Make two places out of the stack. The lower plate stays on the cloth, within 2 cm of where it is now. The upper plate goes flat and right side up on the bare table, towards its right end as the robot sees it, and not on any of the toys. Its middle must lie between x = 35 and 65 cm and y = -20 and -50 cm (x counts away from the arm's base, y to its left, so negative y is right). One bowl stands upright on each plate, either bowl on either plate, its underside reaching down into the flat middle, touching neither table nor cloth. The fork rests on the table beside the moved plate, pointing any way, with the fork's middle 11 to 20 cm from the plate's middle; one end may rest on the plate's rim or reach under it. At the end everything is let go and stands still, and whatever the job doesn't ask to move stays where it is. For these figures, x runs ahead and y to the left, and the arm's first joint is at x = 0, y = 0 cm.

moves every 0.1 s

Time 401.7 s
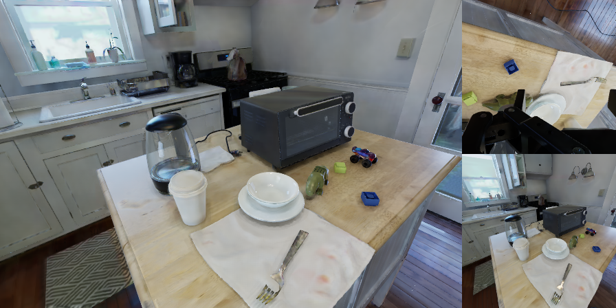C528 R610529345458590489453468418088e676452239

R492505498499504499500
R485509497499508498500
R473516495498514496500
R463521494498519495500
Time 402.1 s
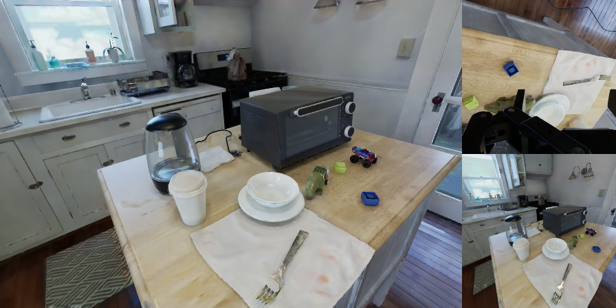C528 R606532344459591491446468422088e675452239

R467519494498517496500
R467521494497518495500
R466522495497520495500
R471519497498518496500
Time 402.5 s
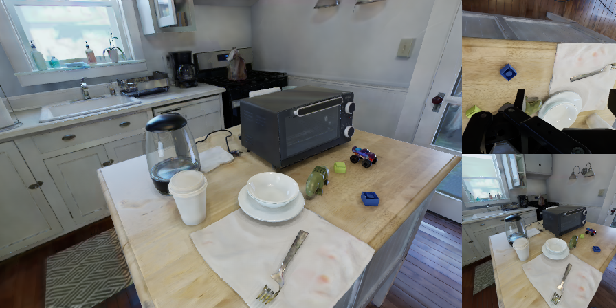C528 R596538341462593495432469434088e672450239

R468521497497519495500
R465523496497520495500
R468520497497518496500
R465522496497518495460
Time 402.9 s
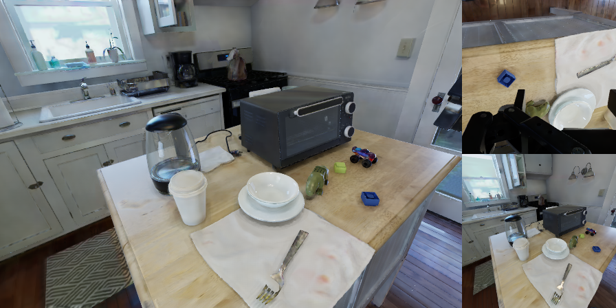C528 R587544339466594499420471448086e667447241

R463523496497520495460
R467520497497518496460
R464522496497518496460
R462523495497520495470
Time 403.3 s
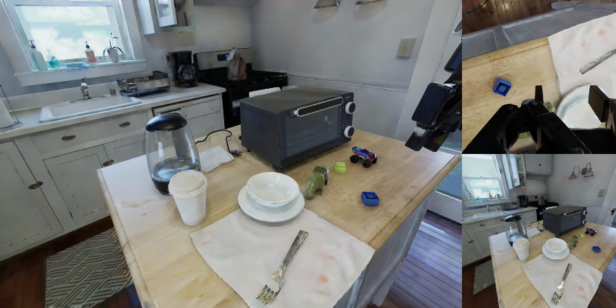C528 R578549337471596502411473464048e661443246

R466521496497518496480
R463522495497518495490
R460523496496520495500
R464519498496517496500
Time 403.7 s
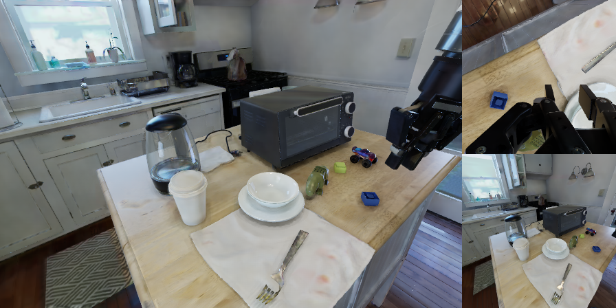C528 R569556334477597505404478481033e653440251

R460520498496518496500
R457522498496520496500
R461519499496518497500
R460522499496519496500
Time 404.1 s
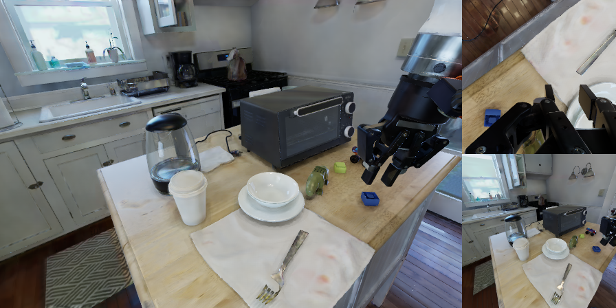C528 R558561331481598505402481499033e643437258

R459523500496520495500
R465520503497518495500
R462522502497518495500
R460524502497520495500
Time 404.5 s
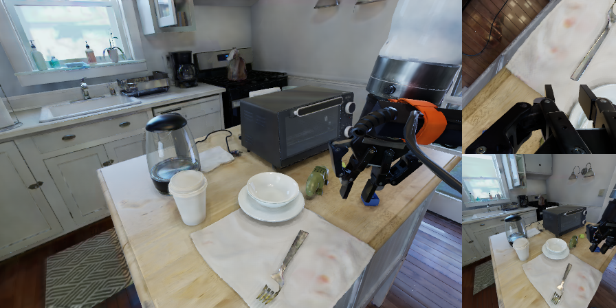C528 R549567329487599505402486517033e633437266

R464521503497517496500
R461523501497518496500
R459524501496520495500
R463521501497518496500
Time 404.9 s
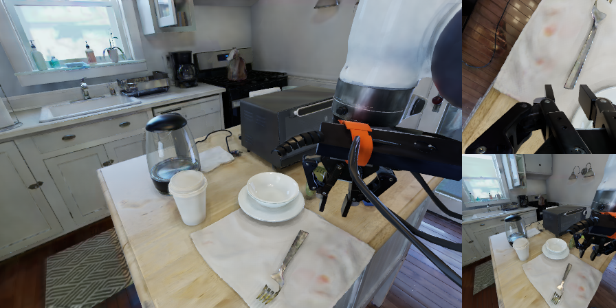C528 R539573327492600504407491534033e625438275

R464521501496516496500
R468519501496515496500
R472516501497514496500
R475514500497512496500
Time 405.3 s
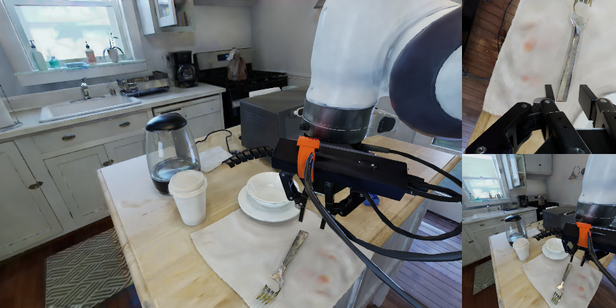C528 R531578327495600502412495548033e617440284

R479511499498509497500
R482508498498507497500
R485506499499506497500
R487505499499506497500
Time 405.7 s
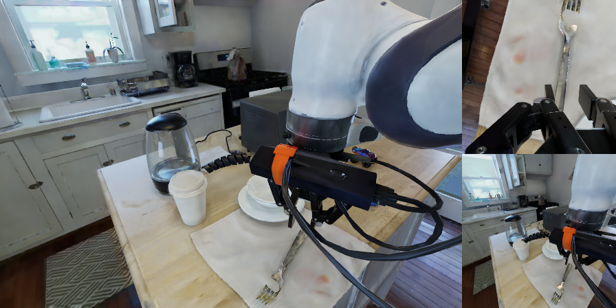C528 R527581326497600501416497554033e613443288

R488505500499506497500
R489505500499505497500
R489505501499505497500
R492504502500504497500
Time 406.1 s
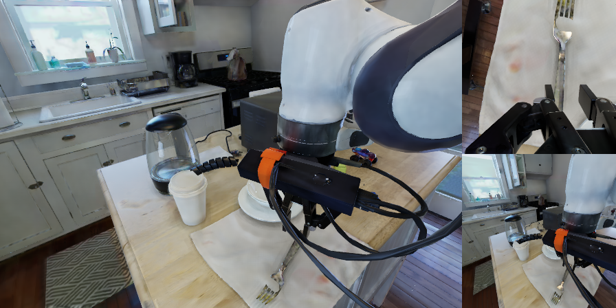C528 R524582325498600500418499558033e611444290

R495503503500503497500
R497502503
R498500504
R498500504
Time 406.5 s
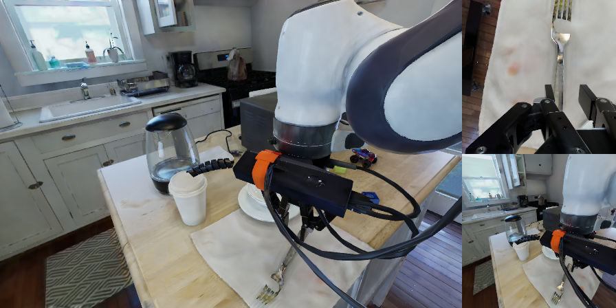C528 R524582325499600499419500559033e610444291

R498500503
R498500502
hold
hold
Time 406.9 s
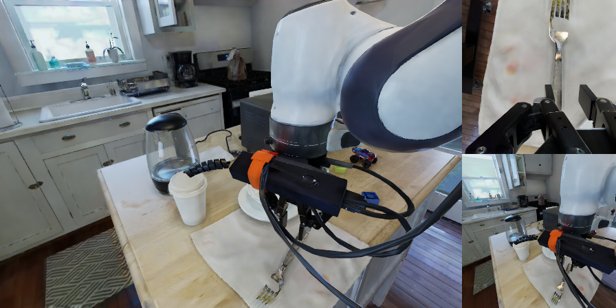C528 R523582326500600500420500559033e610445291

hold
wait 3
R500506499
R499512497500499501500
R498523495
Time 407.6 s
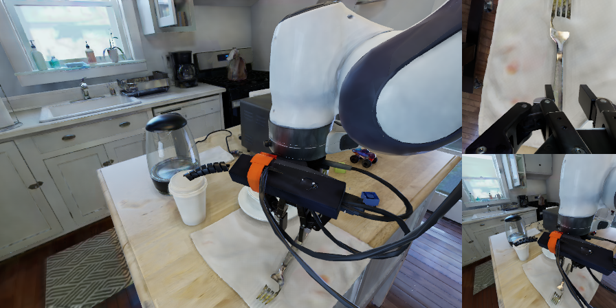C528 R523584325501600500419501559033e609446292

R495531495
R495536496500499502500
R496537497
R496532498
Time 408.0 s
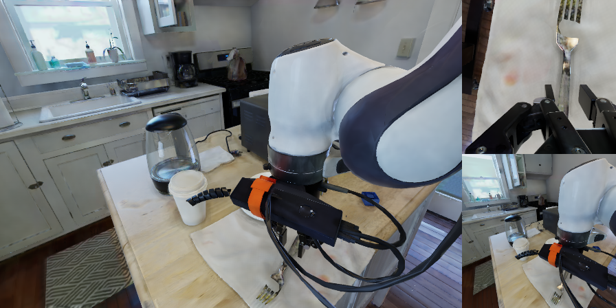C528 R523593324502600500419502558033e604449296

R495526500
R494517500
R494510501
R494505501
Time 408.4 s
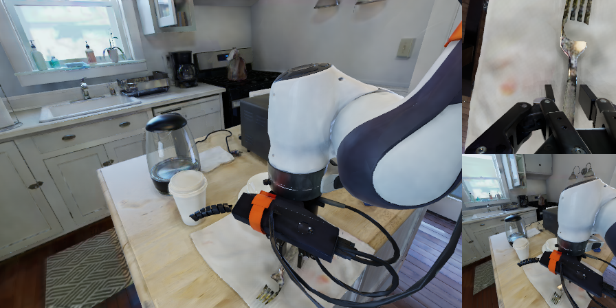C528 R523599324502600499419502558033e601452299

R495502501
R495500501
R496500500
R496500500
R496500500
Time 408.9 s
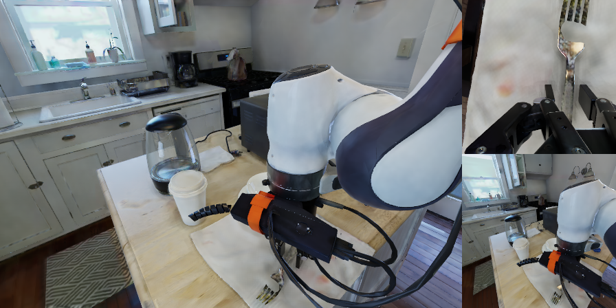C528 R523599324501600499419501558033e601452299

R497500500500500502466
R499500500500500501466
R501500499500500500470
R501500499500500500481
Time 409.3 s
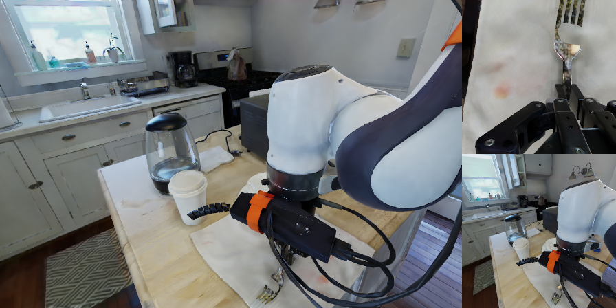C528 R522599324500600500419500558011e601452299

R501500499500500500488
R501500499500500500489
R501500499500500500489
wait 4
R501495499
R501489499
R501479499
R501469499
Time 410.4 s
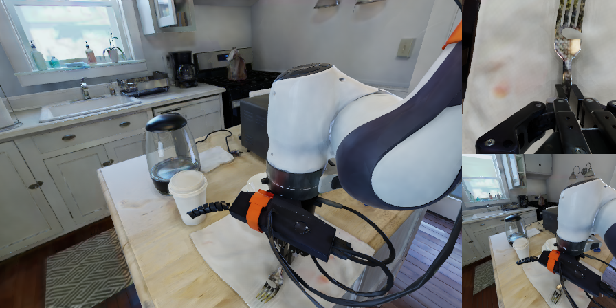C528 R521598325499600500419499558011e601451299

R502461498
R504457497
R506460496
R507465497
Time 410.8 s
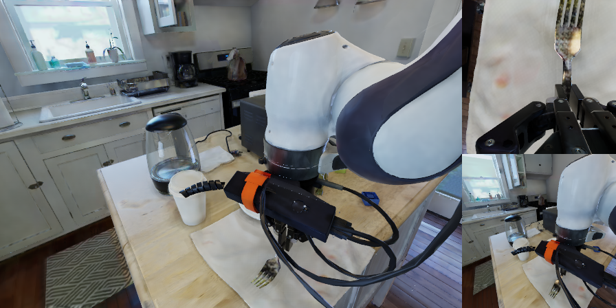C528 R520589325499600501420498560011e605448294

R508476497498498499490
R508485497498498499490
R507491497498498499490
R506494496497498498490
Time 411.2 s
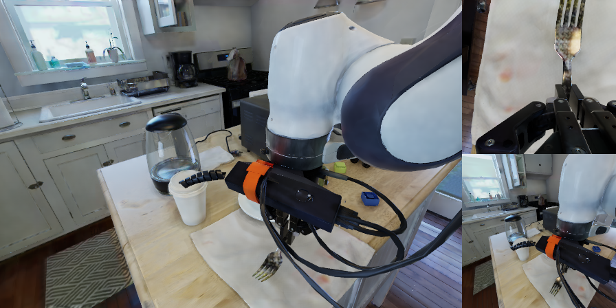C528 R521586325499600502420498559011e607446292

R505494497497498499490
R504493497497498499490
R503493499
R503494500
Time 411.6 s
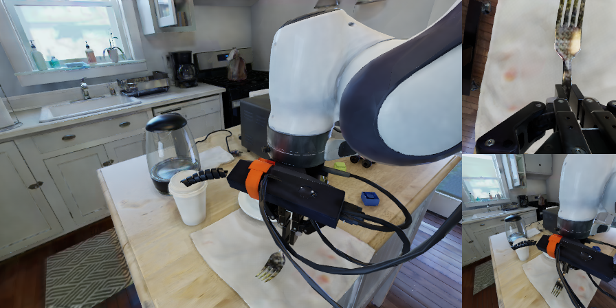C528 R522585324500600500419500558011e608446292

R501496500
hold
hold
hold
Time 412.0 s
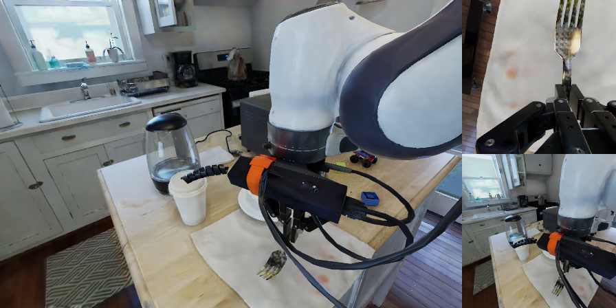C528 R522584324500600500418500558011e609445291

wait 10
R509499507500502500490
R518496513500504500490
R530495521501506500490
R538492527501506500490
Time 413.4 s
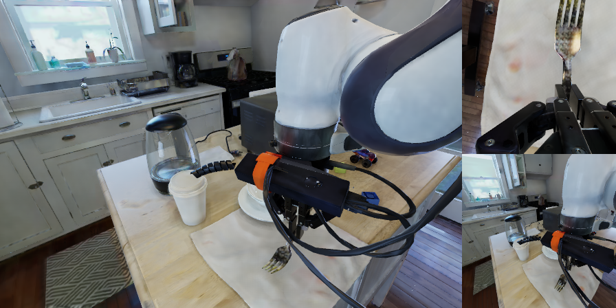C528 R527584327501600498421502562011e610445292

R542491528502506500490
R543491528502506501490
R544492527502507501490
R543493527502507502490
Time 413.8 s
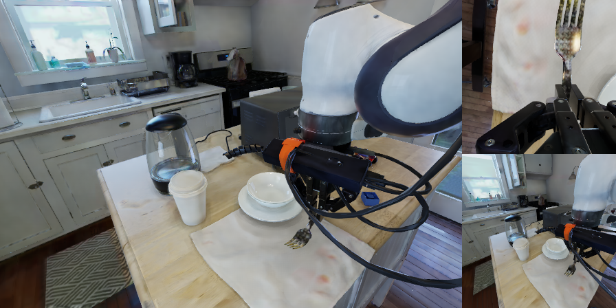C528 R539583336502600498426503567011e615443290

R532494519502505502490
R531494520503504502490
R533494521503505502490
R537494525502506501490
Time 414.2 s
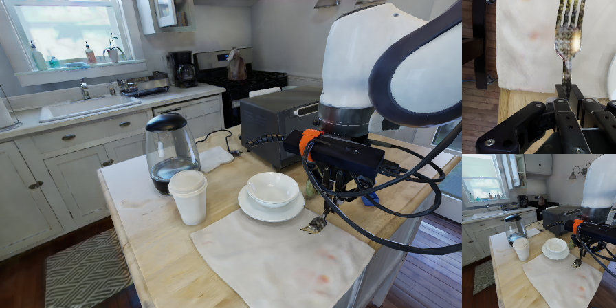C528 R549583342501600498430503572011e618441289

R530495520502504501490
R531495521502504501490
R533495522502505502490
R537495525502506502490
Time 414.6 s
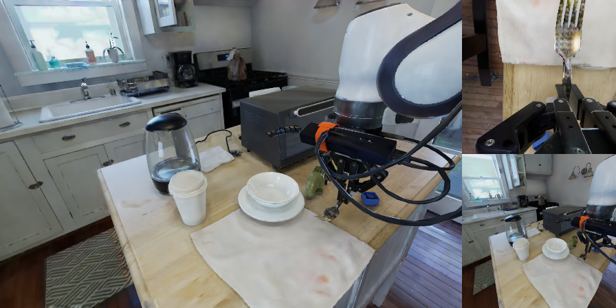C528 R558583349502600498435503576011e621441289

R530495520503504502490
R531495521503504501490
R532495522502505501490
R536495525502506501490
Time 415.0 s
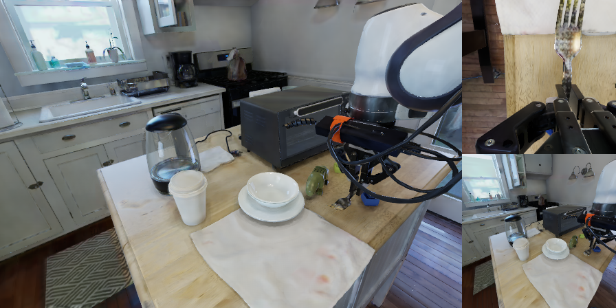C528 R568583355501600498440503580011e624440289

R529495521502504501490
R531495521502505501490
R532495522502505501490
R537495525502506501490
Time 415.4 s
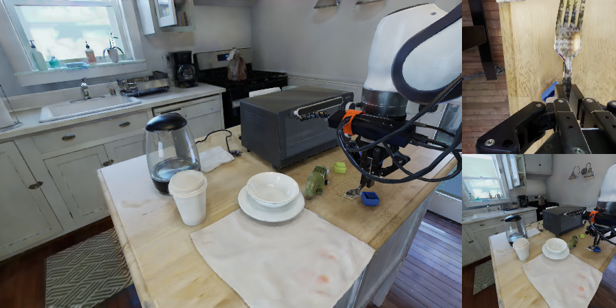C528 R577583362501600498445503583011e626440290

R529495520502504501490
R531495521502504501490
R531495522502505501490
R536495526502506501490
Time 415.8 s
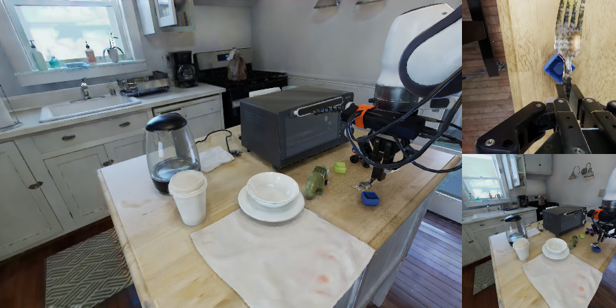C528 R587583368501600498450503586011e628440291

R528495522502504501490
R529495525502504501490
R529495527502505501490
R534496531502506501490
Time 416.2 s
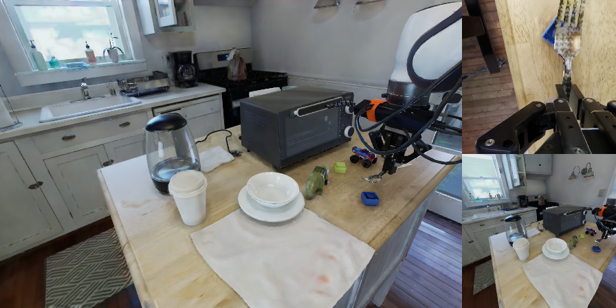C528 R597582373501600498455502589011e630440292

R527497526502504501490
R529501527501505501490
R530505528501505500490
R534507531501506500490
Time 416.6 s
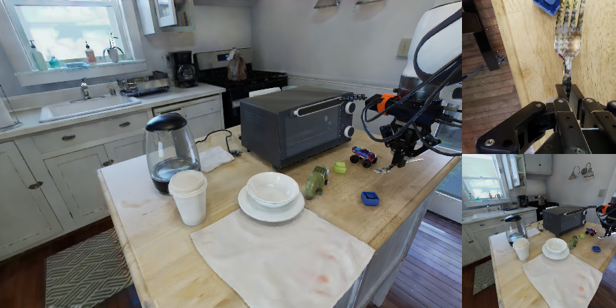C528 R606582379500600499461501592011e631441294

R536513533501506500490
R536519534501507500490
R534523534501506500490
R523519527501504500490
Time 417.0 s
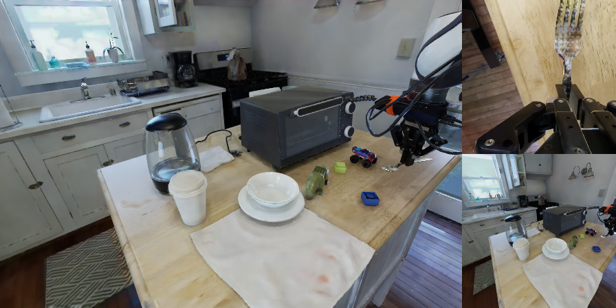C528 R617586386500600499468501595011e632443300

R517521524501503500490
R513521521
R511521519502502499490
R511520518
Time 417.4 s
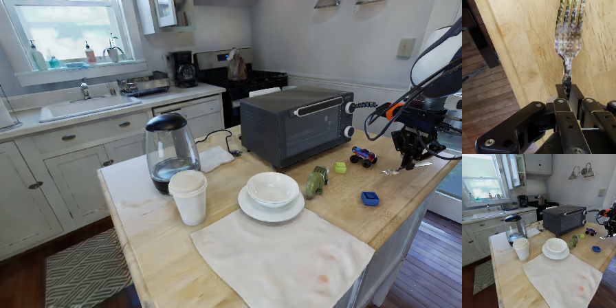C528 R621592390500600498471502596011e631446307

R509518515
R506515513
R504513512
R503510511
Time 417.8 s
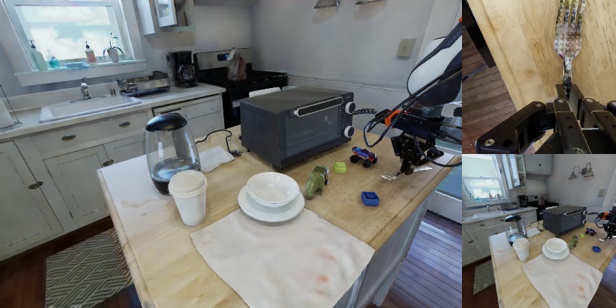C528 R623597391500600498472502596011e630448311

R502507510
R502504510
R502502510
R502500510
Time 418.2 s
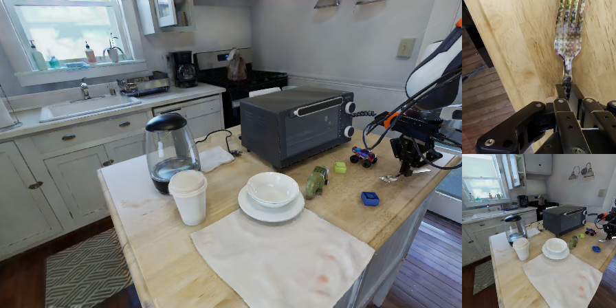C528 R623598391500600498472502596011e630449312

R502501509
R502502509
R502504507
R502506505
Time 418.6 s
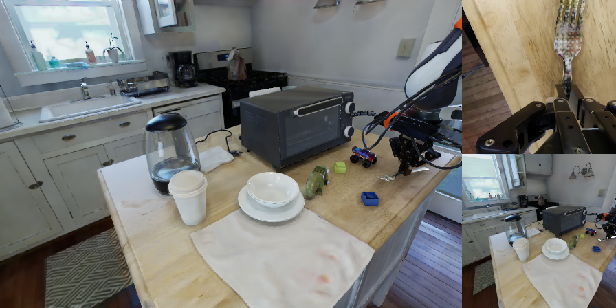C528 R623598392500600499471501596011e630449313

R501506504
R501506503
R501504503
R500502503
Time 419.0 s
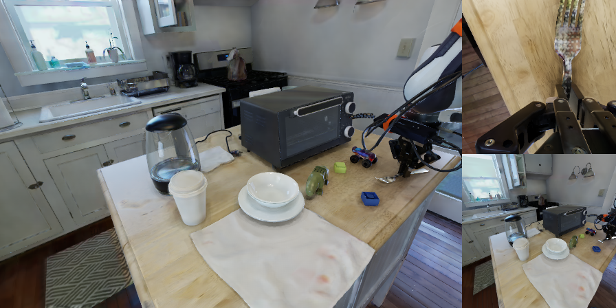C528 R623600392500600499471501596011e630450314

R500501503500500500519
R500500503500500500519
R500500502500500500518
R501500501500500500509
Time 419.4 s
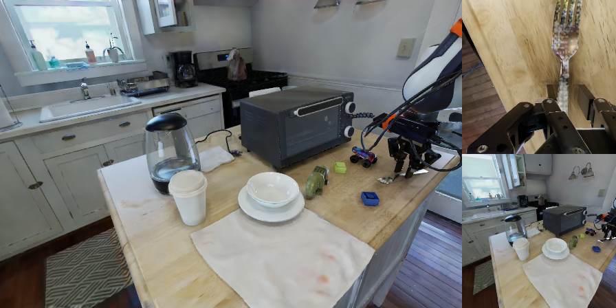C528 R623600393500600500471500596030e629450314

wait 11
R499491500
R499483500
R494468497501498501500
R488455493502496502500
